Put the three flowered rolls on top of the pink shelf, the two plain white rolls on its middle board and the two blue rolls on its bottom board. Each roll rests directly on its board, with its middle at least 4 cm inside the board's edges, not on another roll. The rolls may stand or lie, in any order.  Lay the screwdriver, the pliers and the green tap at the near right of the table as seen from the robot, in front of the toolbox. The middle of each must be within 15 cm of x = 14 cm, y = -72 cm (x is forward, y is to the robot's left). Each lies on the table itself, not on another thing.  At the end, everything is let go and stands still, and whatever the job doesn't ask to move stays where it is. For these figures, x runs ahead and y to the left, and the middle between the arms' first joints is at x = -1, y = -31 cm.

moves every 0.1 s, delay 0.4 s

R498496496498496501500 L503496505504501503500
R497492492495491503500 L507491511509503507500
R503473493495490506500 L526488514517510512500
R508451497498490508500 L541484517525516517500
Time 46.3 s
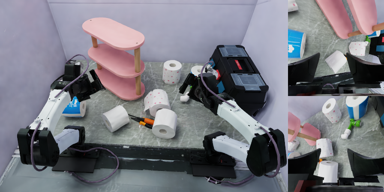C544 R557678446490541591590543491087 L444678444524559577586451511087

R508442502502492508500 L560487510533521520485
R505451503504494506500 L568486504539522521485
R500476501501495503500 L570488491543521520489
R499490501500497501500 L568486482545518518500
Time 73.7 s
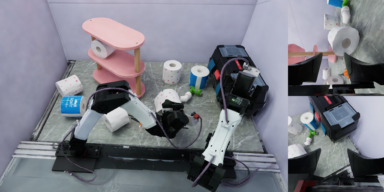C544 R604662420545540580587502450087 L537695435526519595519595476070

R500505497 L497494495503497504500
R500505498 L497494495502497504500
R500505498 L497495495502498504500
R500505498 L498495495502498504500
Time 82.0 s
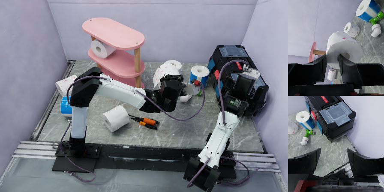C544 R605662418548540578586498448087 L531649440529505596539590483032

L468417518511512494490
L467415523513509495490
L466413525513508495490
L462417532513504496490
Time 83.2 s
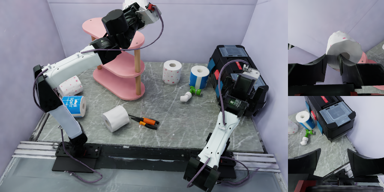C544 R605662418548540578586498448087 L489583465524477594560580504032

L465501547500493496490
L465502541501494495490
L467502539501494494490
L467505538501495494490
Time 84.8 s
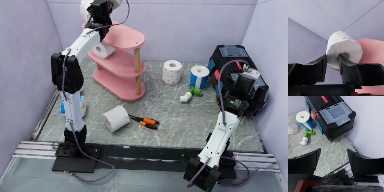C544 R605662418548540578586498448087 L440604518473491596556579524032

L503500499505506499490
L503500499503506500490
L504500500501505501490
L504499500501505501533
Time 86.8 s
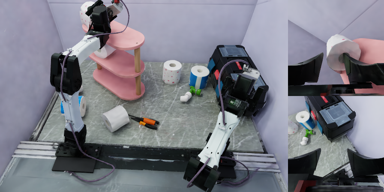C544 R605662418548540578586498448087 L441609520478486597559577524063

L503500489500501500500
L506499486
L508498484500502500500
L511498484500503500500
L513500485500503500500
L512501487
L509502492
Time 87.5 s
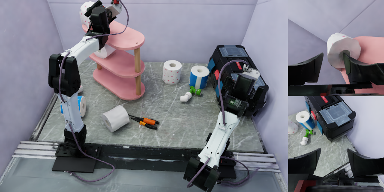C544 R605662418548540578586498448087 L440610517479487597559577524063

L507503497
L504503499
L504504499
L504503499
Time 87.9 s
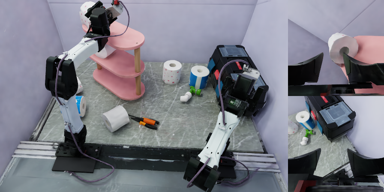C544 R605662418548540578586498448087 L442608512481486597560577522063

L504503499
L503502500
L501502500
hold
hold
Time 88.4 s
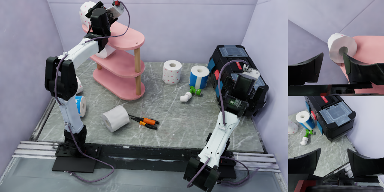C544 R605662418548540578586498448087 L443609512482486597560577522063

hold
hold
hold
R497504504499502505500 L505501495500501500500
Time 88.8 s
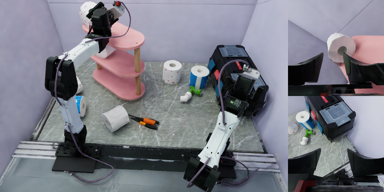C544 R605662418548540578586498448087 L444609512482487597560577522063

R494508507498503510500 L508503490499502499500
R484519523494503518500 L506507481497505493500
R477528535490504524500 L499506473496508487500
R467536551485505523465 L487512456493510476500
R465539558483508519465 L480520443489513468500
R465534566485510511475 L478536434483513461500
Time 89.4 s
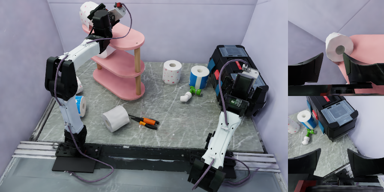C544 R603664420545543578586501450087 L446611511483488598560578520063

R467526573489511505500 L478549432479512457500
R470518579495510501500 L485565434473510458500
R470515583498508500500 L491580438468509459500
R474515583501507500500 L495585443465506463500
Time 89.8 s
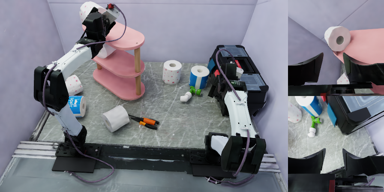C544 R590679434528569566588508454054 L442612496489494599576564512063

R475518584501505500500 L496585445465504467500
R480521576501503500500 L498574452469502474500
R483522568501502500500 L498564457474501479500
R490517547501502499500 L499546469482500486500
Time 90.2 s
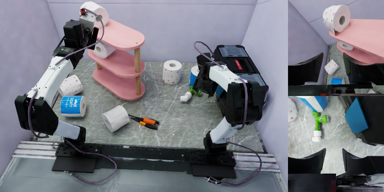C544 R579691456529581551587501450053 L433622475497511599595531499063

R494511532 L498532479488500491500
R497502516 L500520489492500495500
R499496509 L500513495494500497500
R499494507503501499500 L501511498495501498500
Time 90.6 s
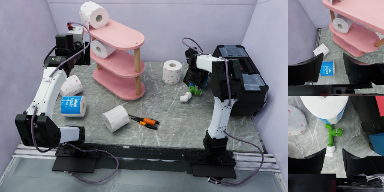C544 R572700479529583547586499449053 L429640461502534594600507495063

R499494506 L501510499495501498500
R499494505 L501510499495501498500
R500495505 L500509499496500498500
R501497503 L500508499496500498500
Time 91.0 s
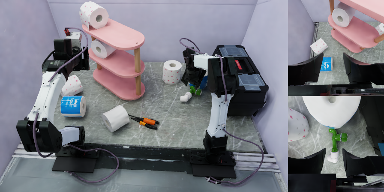C544 R571703483529583547586499449053 L429644457503538592600503495063

L500506500497500499500
R501502499 L500504500
R500502499
R500502499
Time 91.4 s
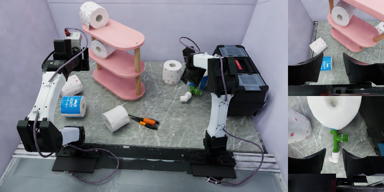C544 R571702485529582549586500449053 L429645457504540592600502495063

hold
L500497500
L500498500
L500497500
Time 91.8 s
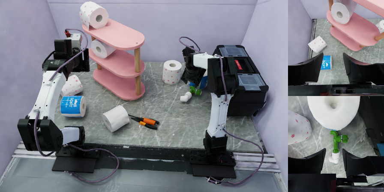C544 R571702485530582549585500448053 L429647457505542590600501495063

L500497500
L500498500
L500498500
L499498500
R500507502501499501500 L499498500
R499513505503498501500 L500498501
R500524503503497501500
R501535499500496500500
R502537496499496500500
R502534498499496500500
R502528498499497501500
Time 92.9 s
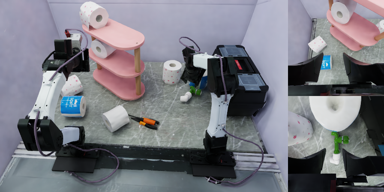C544 R571702486530581551585501448053 L429647457505542590600501495063

R501524498
R501517496498498501500
R501513494497498501500
R501509492496498501460
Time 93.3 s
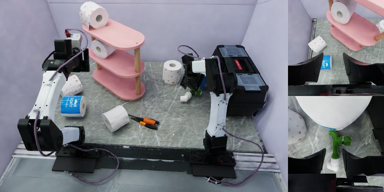C544 R571712485530581551586500449053 L429647457505542590600501495063

R502509490495498501460
R501498488495498501460
R501486486494498501475
R500476489496498501475
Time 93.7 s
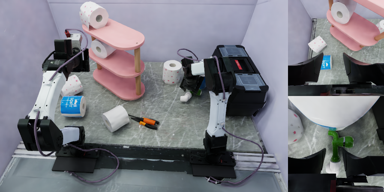C544 R571716485530581551586500450047 L429647457505542590600501495063

R499465493499498501475
R499466498
R499469501503498502490
R500477501503499502490
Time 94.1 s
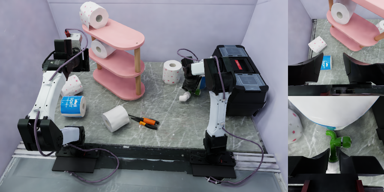C544 R571716484530582549586498450026 L429646457505542591600501495063

R500484500
R500485500
R500484501502498502490
R499485502503498502490
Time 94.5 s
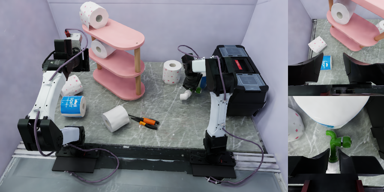C544 R572711483530582548586497450026 L429646457505542591600501495063

R498487503503498502490
R499493502
hold
R501503500
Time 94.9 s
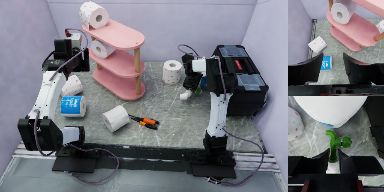C544 R571710483530583548587497450026 L429646457505542591600501495063

R502503500
R502503500
R502503500
R501503500
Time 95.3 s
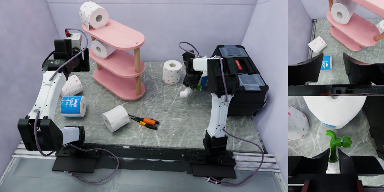C544 R571707483528582550588500452026 L429646457505542591600501495063

R500503500
R500503500
R500503500
R500503500
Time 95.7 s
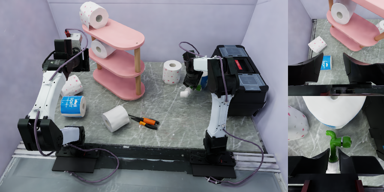C544 R571707483527582550588500452026 L429646457505542591600501495063

R495501489496498503490
R490498478493495506490
R486489454488491511490
R484478432486487515490
R491468413485485517490
R498466403484484518490
R507472400484484515490
R513480398483484513490
R520486399485483510490
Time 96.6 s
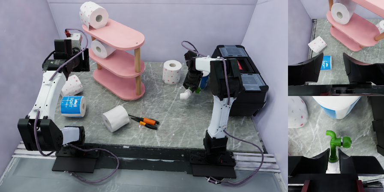C544 R568703473516588545591505458026 L429646457505542591600501495063

R525488403487483508490
R534493411492482503490
R540497419497481499490
R551507436503481493490
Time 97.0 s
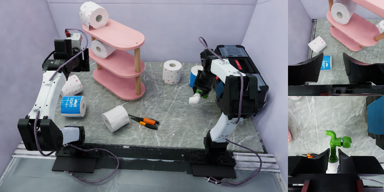C544 R573689449499591541593515468026 L429646457505542591600501495063

R560513452508481488490
R567528469511482484490
R571538482513482481490
R561551492515484483490
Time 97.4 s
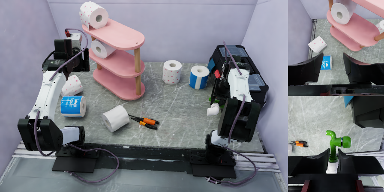C544 R589683426498591541595514473026 L429646457505542591600501495063

R552555499516486484490
R531555504512489490490
R516551507509492494490
R505540510506494497490
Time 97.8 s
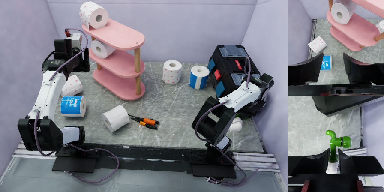C544 R611691411510588547597502476026 L429646457505542591600501495063

R500533509505495499490
R497525508504497501490
R494522506504497502490
R491516505503497504490
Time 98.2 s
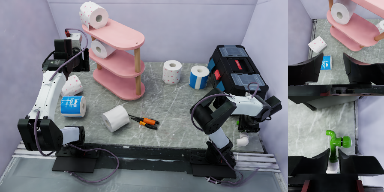C544 R620709408514584552598496480026 L429646457505542591600501495063

R488512504503497505490
R488509503502498505522
R488509502502498505522
R488509502502498505521
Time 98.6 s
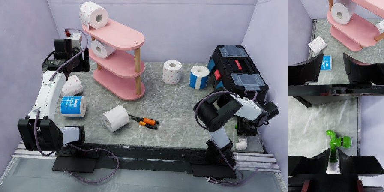C544 R621715409515583553598494482026 L429646457505542591600501495063

R487509502502498505500
R487509502502498505500
R487509502502498505500
R488508501502498505500
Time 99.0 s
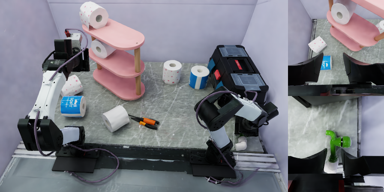C544 R622716409515583554598494482045 L429646457505542591600501495063

R492504502501499503500
R496502502
hold
hold
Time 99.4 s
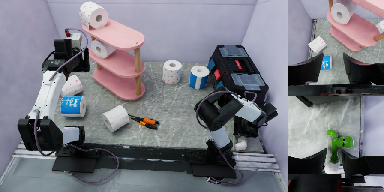C544 R620717409513583555598496483046 L429646457505542591600501495063

R495494498499500503500
R490488496498500505500
R490476496498500505500
R495463497499501503500
